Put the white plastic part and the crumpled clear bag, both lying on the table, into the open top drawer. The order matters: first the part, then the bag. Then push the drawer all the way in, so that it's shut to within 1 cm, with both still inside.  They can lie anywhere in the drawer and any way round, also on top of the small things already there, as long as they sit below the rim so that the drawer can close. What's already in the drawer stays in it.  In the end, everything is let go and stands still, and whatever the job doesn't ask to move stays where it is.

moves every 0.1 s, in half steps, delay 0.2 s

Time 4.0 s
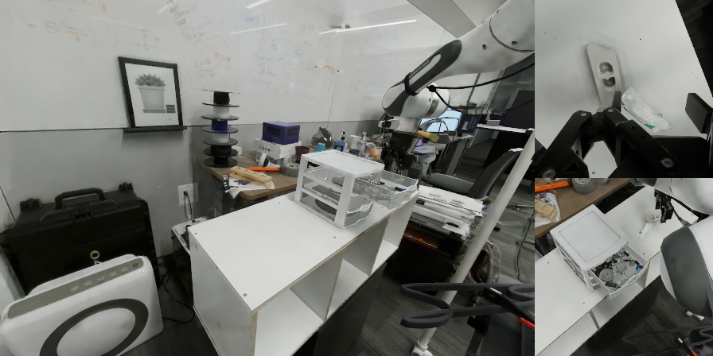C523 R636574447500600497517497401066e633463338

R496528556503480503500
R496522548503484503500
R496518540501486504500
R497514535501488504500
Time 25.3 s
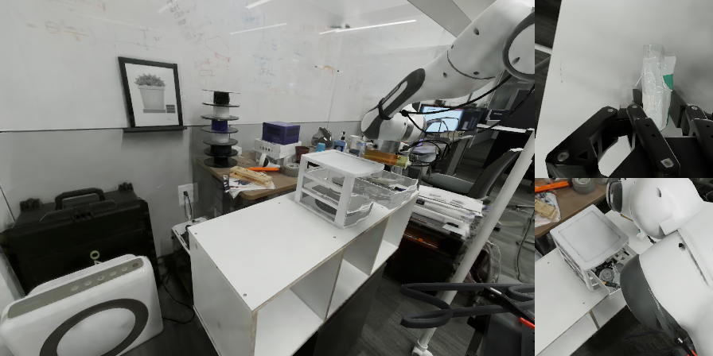C523 R621592444500600500415500552030e620472338

R502500498500498500470
hold
hold
hold
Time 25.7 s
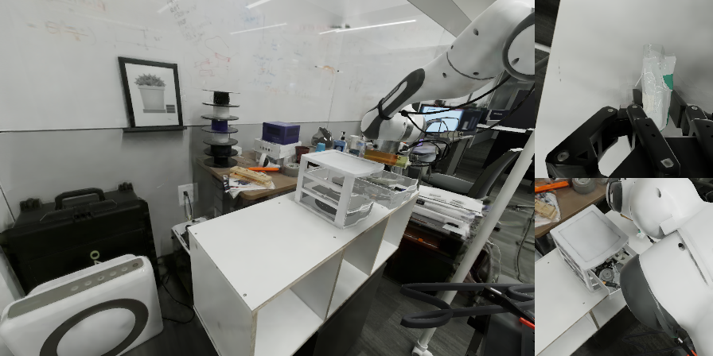C523 R621592444500600500414500551030e620472338

hold
R499474496
R499446496
R496404489498506500490
R491366479496512501490
R485344460492518502490
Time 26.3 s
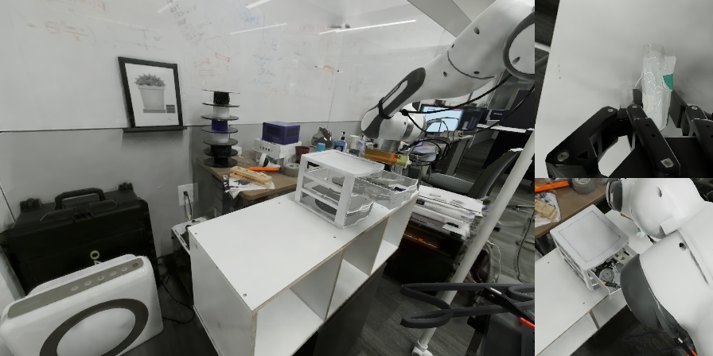C523 R621590445500600501414499551030e621471337

R478336445490524502490
R472342426490528500490
R469354411488530501490
R464372391488530501490
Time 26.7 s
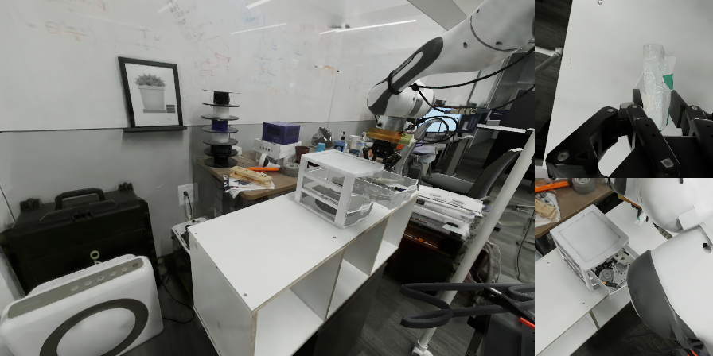C523 R618570445497600501417497556030e623462331

R461384377488530501490
R466408372488528501490
R471426373490524502490
R476442376490522502490
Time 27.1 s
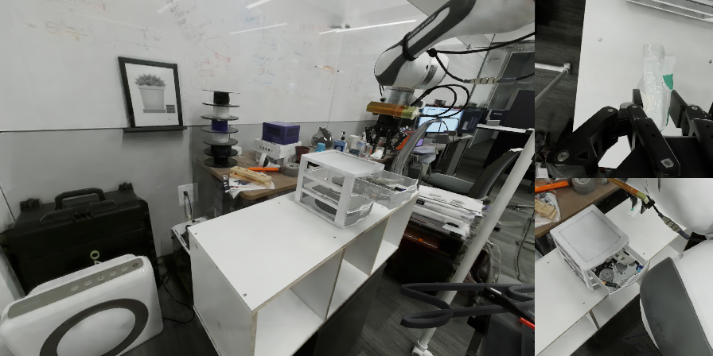C523 R612551436496600499425498566030e626451321

R477456374490522502490
R477464374490522502490
R477470374490522502490
R477480372493522504490
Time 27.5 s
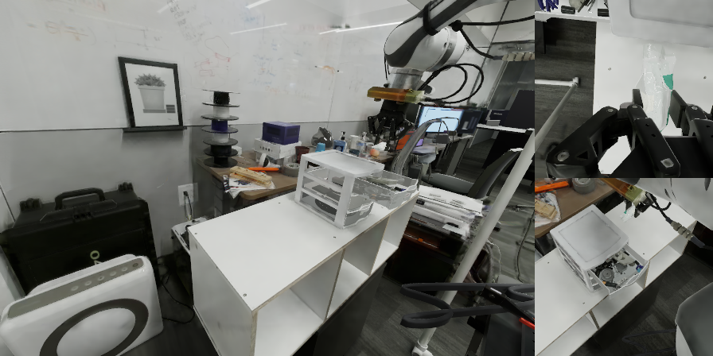C523 R606541423494600497431498572030e631443311

R477490372493522504490
R479496374495522503490
R479508374495520505490
R479514374495520505490
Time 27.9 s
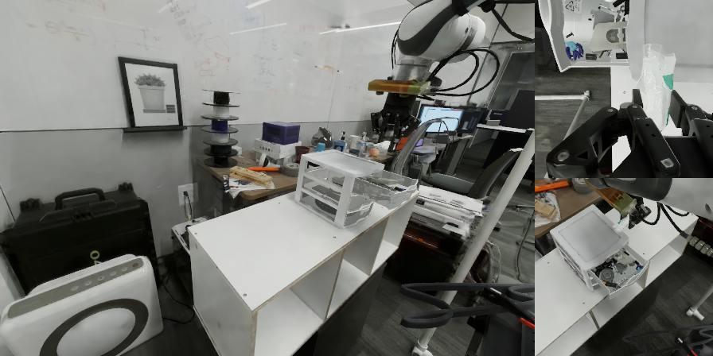C523 R601538409493600495438500578030e640437302

R480520377495520507490
R488516404497516505490
R490518414497514505490
R494520424497512503490
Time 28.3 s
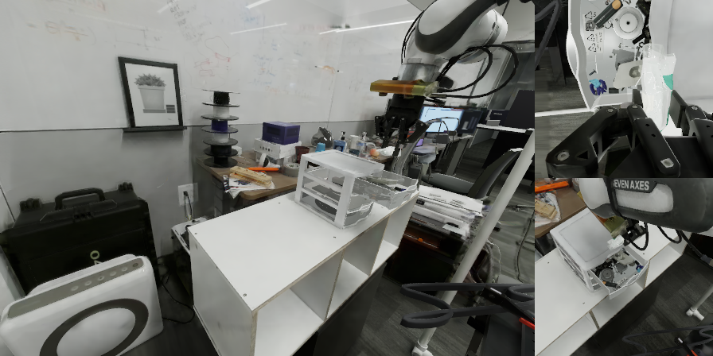C523 R597539395491599494445500583030e651433296

R493522430498512502490
R494522436498510500490
R496518444498510500490
R500518451498508500490
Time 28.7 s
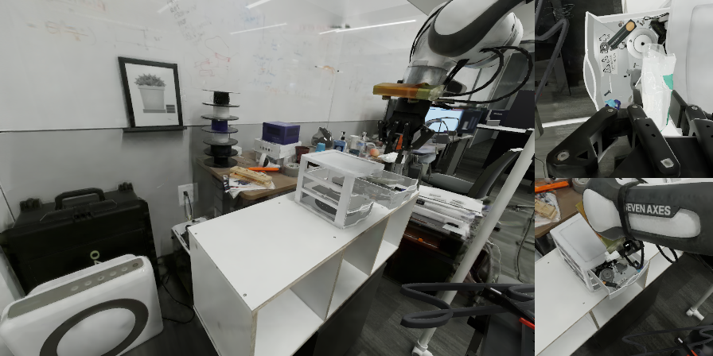C523 R595542387489599494448500586030e657432294

R501516459498508500490
R502518461498508500490
R502518463500508500490
R500518463500508500490
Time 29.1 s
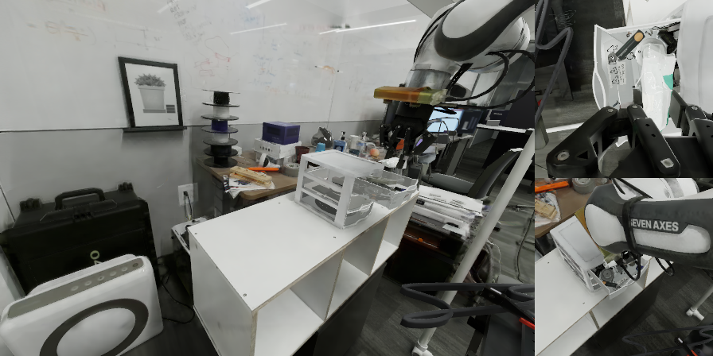C523 R594544383488599493450500587030e659432292

R503516465498506498490
R503512469498506498490
R505508474
R503506477
